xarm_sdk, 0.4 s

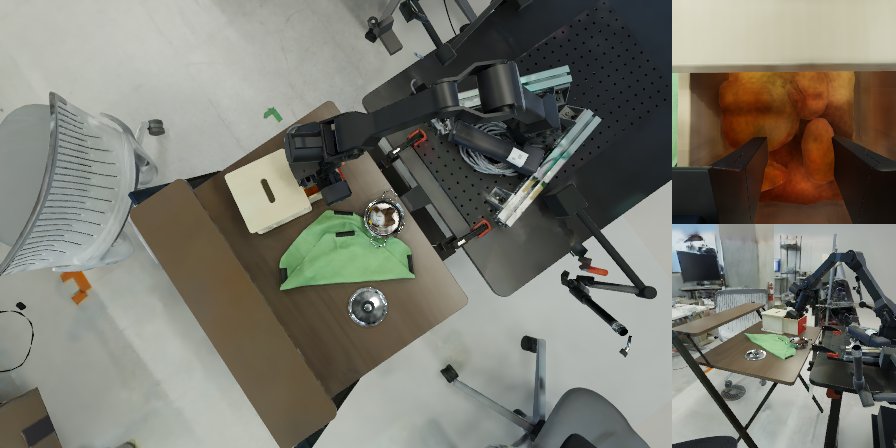R 466 -178 62, 37 -3 -93, -12 -99 -1, 36. Camera 505 -14 985, -2 -4 -100, -85 53 0
arm.set_servo_cartesian([466.1, -177.8, 62.3, -179.2, -21.7, -7.4])
arm.set_gripper_position(360)

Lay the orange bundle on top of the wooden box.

arm.set_servo_cartesian([471.6, -179.6, 93.6, -179.4, -13.6, -7.4])
arm.set_gripper_position(253)
